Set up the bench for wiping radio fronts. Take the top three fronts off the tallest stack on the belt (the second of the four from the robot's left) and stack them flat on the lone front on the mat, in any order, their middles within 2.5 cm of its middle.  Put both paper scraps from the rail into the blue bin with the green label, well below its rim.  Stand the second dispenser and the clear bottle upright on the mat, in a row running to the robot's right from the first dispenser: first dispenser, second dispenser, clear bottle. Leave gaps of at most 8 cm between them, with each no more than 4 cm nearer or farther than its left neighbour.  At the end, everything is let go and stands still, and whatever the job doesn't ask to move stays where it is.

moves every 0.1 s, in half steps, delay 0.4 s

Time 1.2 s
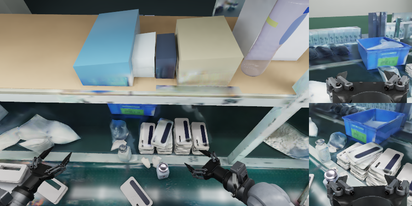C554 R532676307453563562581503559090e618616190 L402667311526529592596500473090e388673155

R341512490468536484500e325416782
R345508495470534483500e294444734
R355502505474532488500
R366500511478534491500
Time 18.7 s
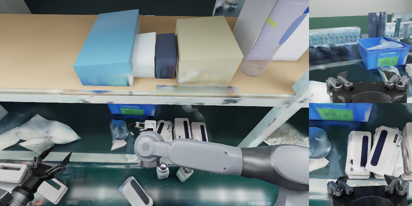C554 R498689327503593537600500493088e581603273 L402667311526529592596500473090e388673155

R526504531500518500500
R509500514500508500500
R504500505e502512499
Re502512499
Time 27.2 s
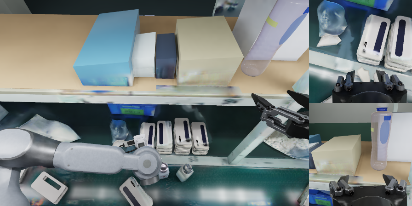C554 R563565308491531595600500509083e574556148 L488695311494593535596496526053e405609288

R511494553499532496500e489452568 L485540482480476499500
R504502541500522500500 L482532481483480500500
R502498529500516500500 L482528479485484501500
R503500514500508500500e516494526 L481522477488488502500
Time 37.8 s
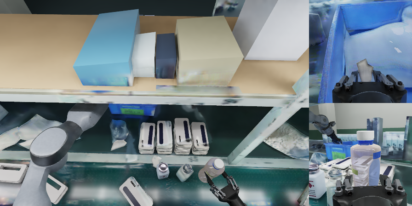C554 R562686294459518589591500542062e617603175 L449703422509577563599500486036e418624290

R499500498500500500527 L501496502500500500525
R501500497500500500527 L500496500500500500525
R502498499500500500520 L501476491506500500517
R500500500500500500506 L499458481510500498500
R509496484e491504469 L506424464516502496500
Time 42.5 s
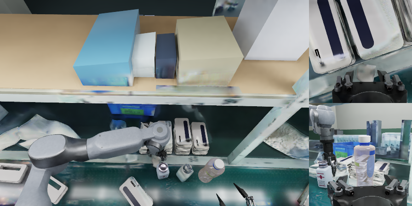C554 R571682275458518589591500542088e594615137 L502717313500600500595500468059e417628289

L499504498
L499504498
L499506498
L499506498
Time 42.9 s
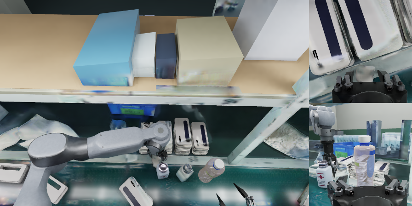C554 R571682275458518589591500542088e594615137 L503717313501600500594499467059e417626290

L497504499
L497504499
L497504499501500502494
L499504498501500504494
L499504498501500502489
L501504497500500500489
L499504496500500500489
L499504496500500500489
L499506496500500500489
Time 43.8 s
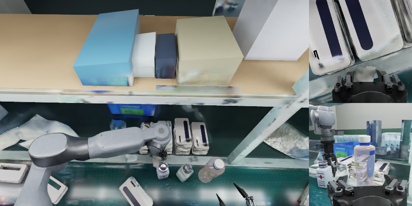C554 R571682275458518589591500542088e594615137 L503717313500600501595500467054e418626290

L499506496498500501494
L499504496498500501494
L499504496498500501494
L499506496500500500504
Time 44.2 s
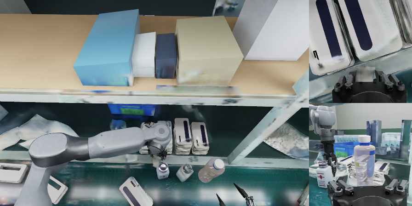C554 R571682275458518589591500542088e594615137 L503717314500600501595500468045e418626290

L499506496
L499504496
L499504496e503494501
L499506496
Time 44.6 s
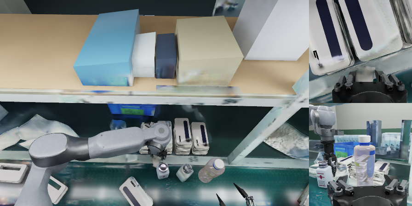C554 R571682275458518589591500542088e594615137 L503717314500600501595500468045e418626290

L499506496
L499506496
L498506494
L473502497500496500507
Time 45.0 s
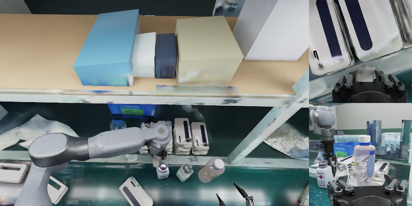C554 R571682275458518589591500542088e594615137 L503717314500600501595500468045e417626290

L450498497500492500500
L438498495500486500500
L446496488502482499500
L456496480504480499500
L466496476504480499500
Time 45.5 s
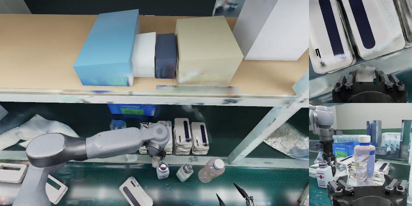C554 R571682275458518589591500542088e594615137 L499717314501600501596499471045e413625289

L471498472502480499500
L471498472504480500500
L476498475504484499500
L481498477502488499500
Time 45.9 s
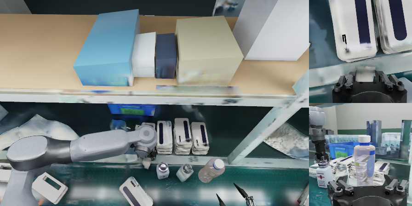C554 R571682275458518589591500542088e594615137 L489717311501600503599499486045e403625286

L490504489500492500500
L499508496
L500510500
L501512502
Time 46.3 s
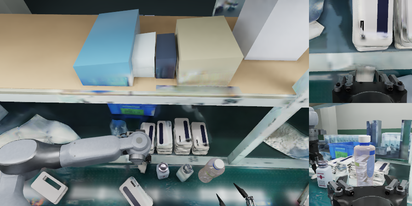C554 R571682275458518589591500542088e594615137 L484717307501600505600499498045e398625284

L501514502
L498516501
L496494501506502500500
L496470501513504500500
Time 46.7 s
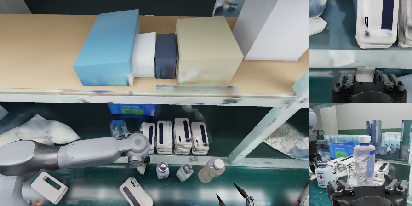C554 R571682275458518589591500542088e594615137 L483718306501600505600499500045e396626284

L498432507522508501500
L500408511529510498500
L499390522535512496500
L493388526539512496500
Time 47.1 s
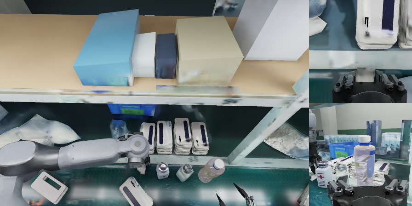C554 R571682275458518589591500542088e594615137 L483718306501600508600499500045e396625283

L486398550539510496500e467430485
L477412564533508498500e464432477
L462434587530504500500
L461454597526504497500
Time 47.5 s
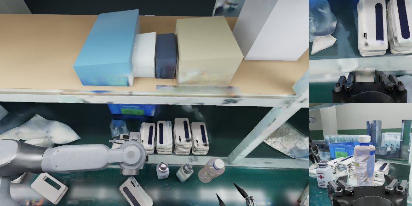C554 R571682275458518589591500542088e594615137 L481700310503596529600499493045e391617282

L454470602525502497500
L451472605523500498500
L454476606520500497500e471496479
L455476608522500496500
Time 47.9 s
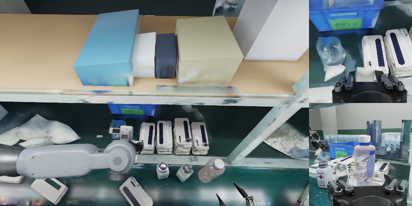C554 R571682275458518589591500542088e594615137 L475683328507585553599499487045e382607277

L453478611523500498500
L455482608523500498500
L455488610516498498500e494528496
L457492610508498499500e504530505
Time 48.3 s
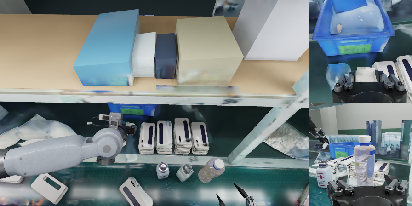C554 R571682275458518589591500542088e594615137 L468678347510576564599499486045e376607273

L461488614508498497500
L464486618508498497500
L466492617506498500500
L464494618506496500500
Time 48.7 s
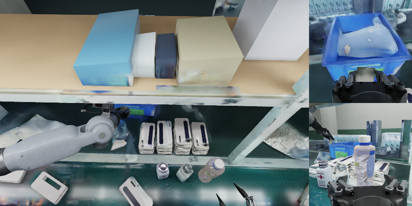C554 R571682275458518589591500542088e594615137 L459674372511566574599500485045e375610272

L469510607504496500500e543524529
L471522600504498500500e545530530
L485544580491498499500
L487556564480498503500
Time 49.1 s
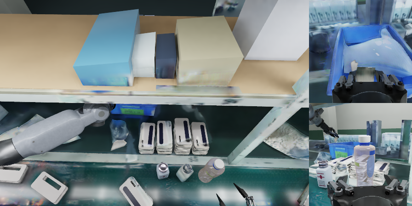C554 R571682275458518589591500542088e594615137 L454672393512562577599499485045e379612275

L496560553478498504500
L495568544480496503500
L494564536484496502500
L493556532486498503500
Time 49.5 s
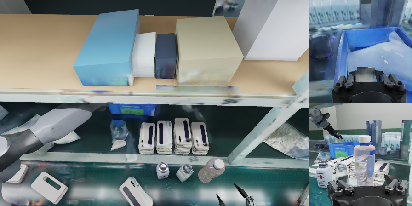C554 R571682275458518589591500542088e594615137 L451680412512567574599499484045e392616282

L490544525492498503500
L491538521
L492536514
L498532511
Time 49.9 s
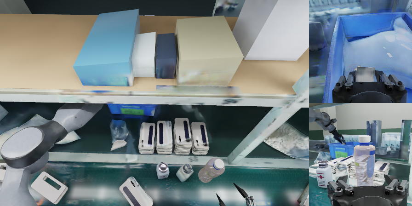C554 R571682275458518589591500542088e594615137 L452692419511575565599499485045e407619288

L500516506e522500502
L499504503e509494501
L497496503
L503496501
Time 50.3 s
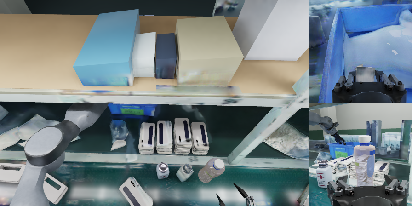C554 R571682275458518589591500542088e594615137 L451700422510577563599499486045e416623290

L504498500
L504498500
hold
hold
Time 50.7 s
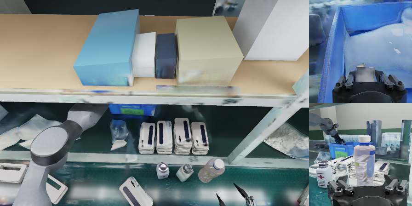C554 R571682275458518589591500542088e594615137 L450702423509577564599499486045e419623290

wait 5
L500498500500500500516
L500498500500500500516
L500478487506500500512
L498460477512500498500
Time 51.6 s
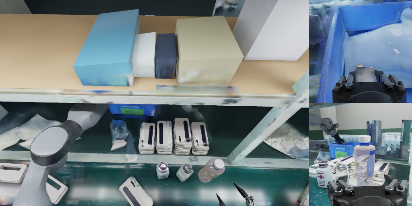C554 R571682275458518589591500542088e594615137 L450702423509577564599500486045e418623290

L506426453518502496500
L513402438524502495500
L521400413526506495500
L520412397523506494500
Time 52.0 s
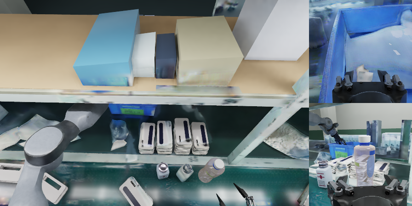C554 R571682275458518589591500542088e594615137 L449697421508573567599500487060e409620288

L514444395511504496500
L517468400
L514484427
L507492449
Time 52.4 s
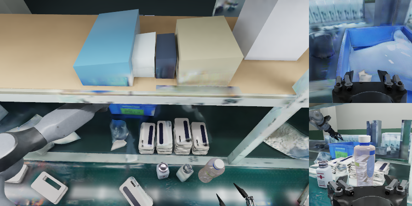C554 R571682275458518589591500542088e594615137 L448678407510560580599500488060e387614280

L503496473e483512487
L502498489e492512495
hold
hold
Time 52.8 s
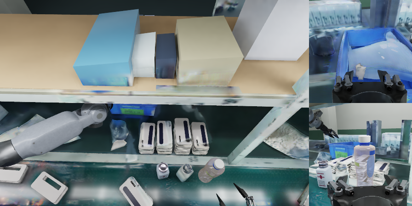C554 R571682275458518589591500542088e594615137 L449674393511559580599500486060e376612273

hold
hold
hold
hold
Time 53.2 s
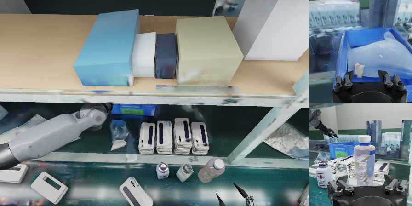C554 R571682275458518589591500542088e594615137 L450673391512558580599499486060e374613272

hold
hold
hold
hold
hold
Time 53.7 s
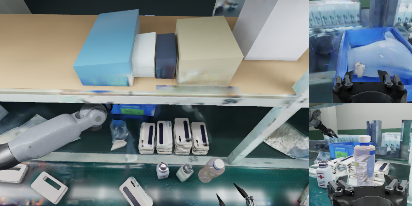C554 R571682275458518589591500542088e594615137 L450673390511559580599500486060e374613271

hold
hold
hold
hold
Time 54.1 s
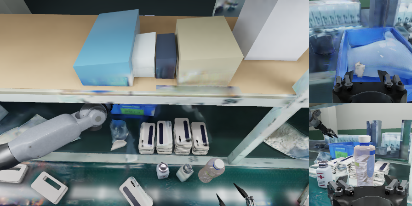C554 R571682275458518589591500542088e594615137 L450673390511559580599500486060e374613271

hold
hold
hold
hold
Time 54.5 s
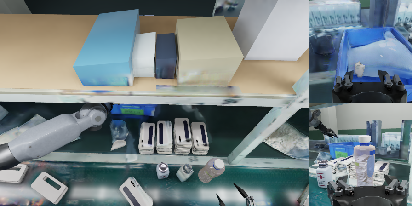C554 R571682275458518589591500542088e594615137 L450673390511559580599500486060e374613271

done
